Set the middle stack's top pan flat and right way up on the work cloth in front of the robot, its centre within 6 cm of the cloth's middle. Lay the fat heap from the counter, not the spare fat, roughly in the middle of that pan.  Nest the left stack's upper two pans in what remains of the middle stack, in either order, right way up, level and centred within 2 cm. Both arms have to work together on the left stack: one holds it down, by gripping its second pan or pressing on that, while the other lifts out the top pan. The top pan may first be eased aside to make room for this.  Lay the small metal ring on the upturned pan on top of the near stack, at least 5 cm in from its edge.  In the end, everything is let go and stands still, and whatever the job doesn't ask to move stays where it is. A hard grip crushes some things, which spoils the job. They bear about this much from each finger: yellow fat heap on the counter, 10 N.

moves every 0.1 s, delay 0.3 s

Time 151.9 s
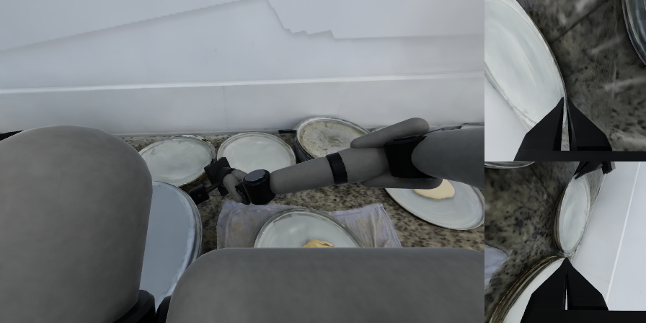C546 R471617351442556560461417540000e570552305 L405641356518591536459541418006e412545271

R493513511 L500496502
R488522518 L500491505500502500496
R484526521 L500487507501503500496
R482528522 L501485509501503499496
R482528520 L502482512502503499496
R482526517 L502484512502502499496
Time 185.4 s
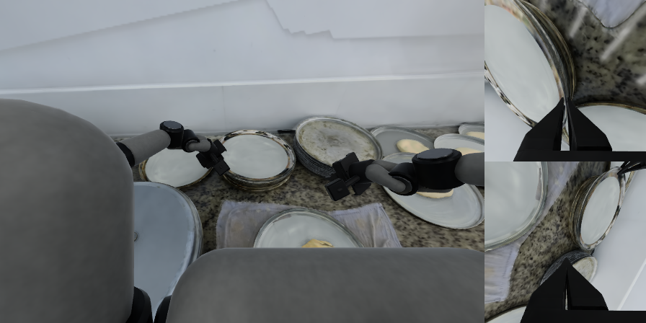C546 R565612341464579549453439564000e612514261 L478634375531593520421536451006e429554292

L500502498
hold
hold
hold
hold
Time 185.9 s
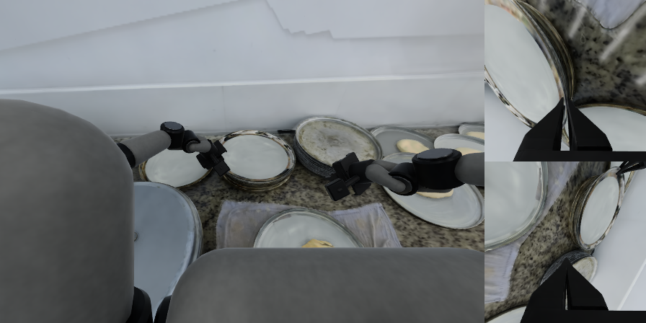C546 R565612341464579549453439564000e612514261 L478635375531593519421536451006e430554292

L500501499500500501514
L500502499
L500502500499501501517
L502500502500500501507
L499501503500500502514
L500502502500500501512
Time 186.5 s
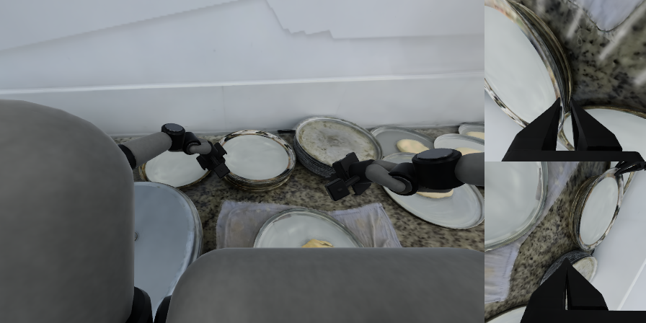C546 R565612341464579549453439564000e612514261 L478637373529594517420534451021e430555292

L501503503500500501507
L502504503
L502505503499500501500
L502505502
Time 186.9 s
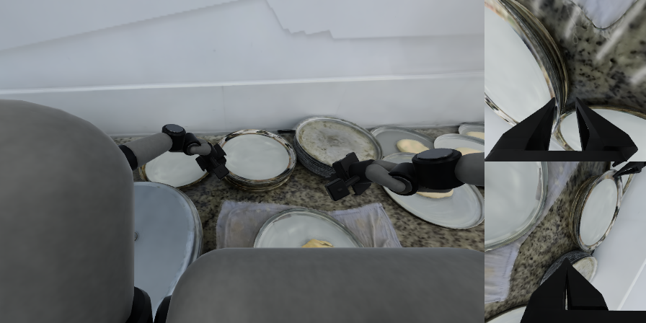C546 R565612341464579549453439564000e612514261 L477639373526595517419531450035e431556293

L501504502500500501500
L502503502
L500498502500499500500
L499494501
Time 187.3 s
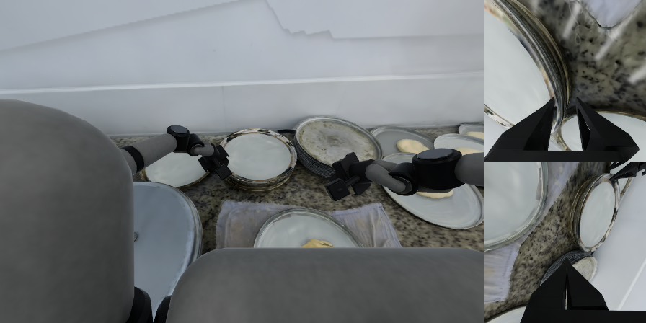C546 R565612341464579549453439564000e612514261 L478641374525596515418529451036e433557294

L499484500
L497475500
L493461503
L492450506504500497500
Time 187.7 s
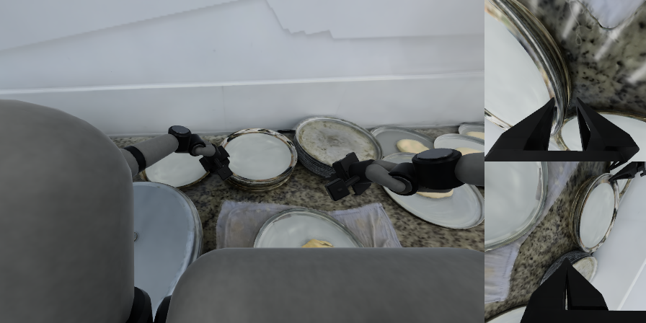C546 R565612341464579549453439564000e612514261 L479641373524596514418528450036e433556294

L490441508507500494500
L488440506507500493500
L489446504507500493506
L492450505507500493506
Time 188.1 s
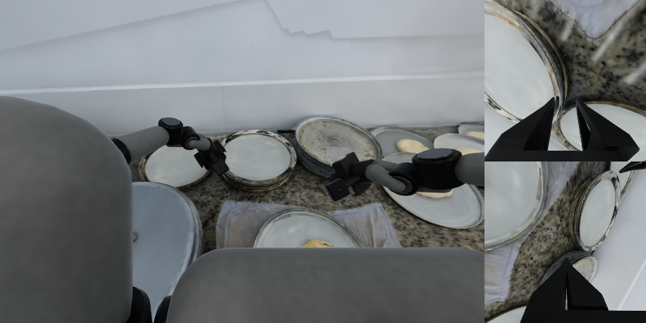C546 R565612341464579549453439564000e612514261 L475628371526596514419530450036e426549290

L497461505506500494500
L499469506505500495500
L503478506504500496500
L506483507504500497500
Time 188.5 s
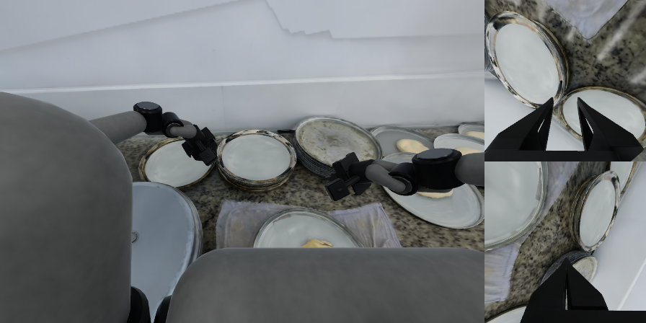C546 R565612341464579549453439564000e612514261 L469614369531593518421536451041e421541286

L507484508504501497500
L506485508504501497500
L506485508504500497500
L506485508503500497500
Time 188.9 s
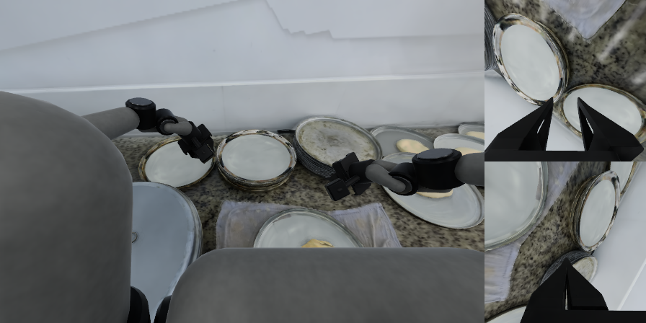C546 R565612341464579549453439564000e612514261 L469613369532593518421537451041e420539284

L504489506
L502494504
L502497500
hold
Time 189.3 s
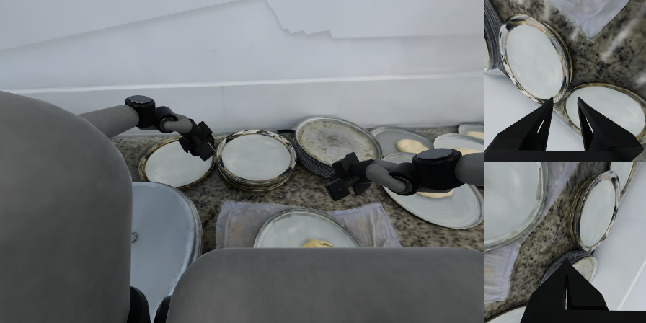C546 R565612341464579549453439564000e612514261 L470610370534592520422539452041e420539284

hold
hold
R500500500500500500540
R500500500499500500540
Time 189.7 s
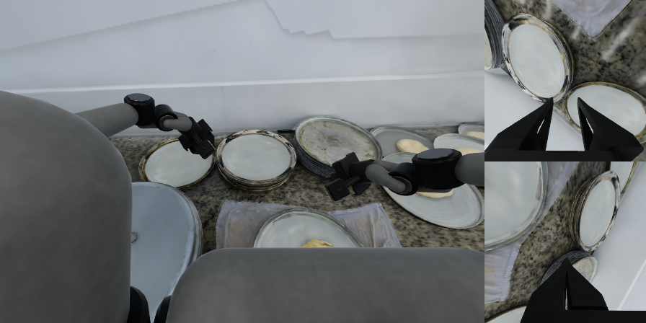C546 R565612341464579549453439564000e612514261 L470609371535592520422540452041e420538285

R501500500500500500536
R501500500500500500516
hold
hold
hold
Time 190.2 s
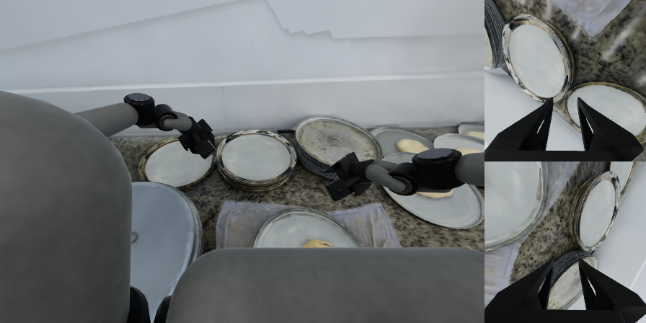C546 R565612341464579549453439564043e612514261 L470609371535592520422540452041e420538285

hold
hold
hold
hold
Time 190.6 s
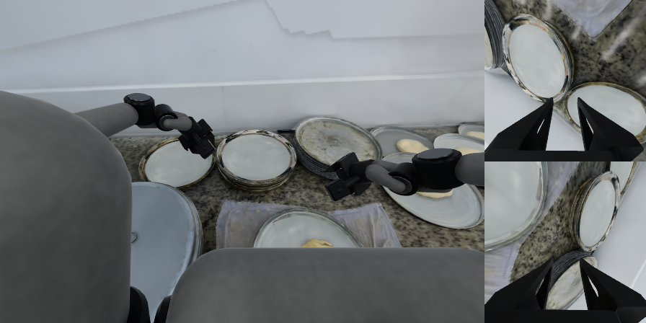C546 R565612341464579549453439564045e612514261 L470609371535592520422540452041e420538285

hold
hold
hold
hold
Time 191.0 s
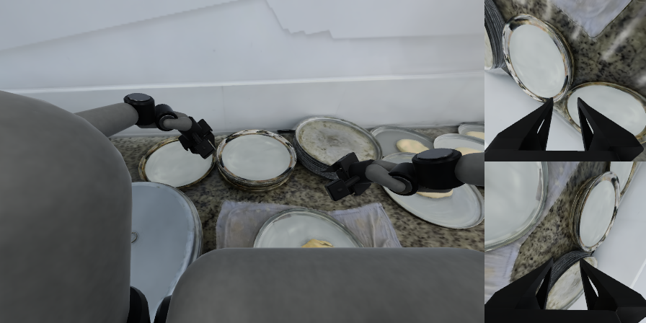C546 R565612341464579549453439564045e612514261 L470609371535592520422540452041e420538285

hold
hold
hold
hold
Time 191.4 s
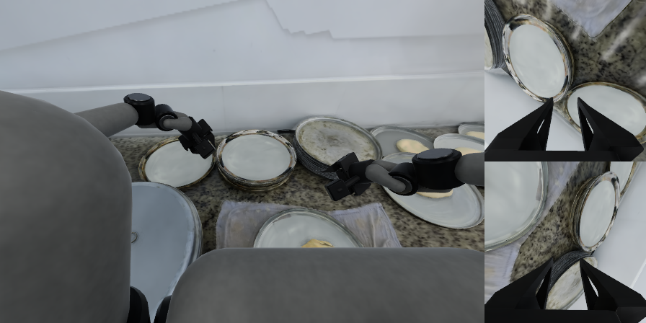C546 R565612341464579549453439564045e612514261 L470609371535592520422540452041e420538285

done
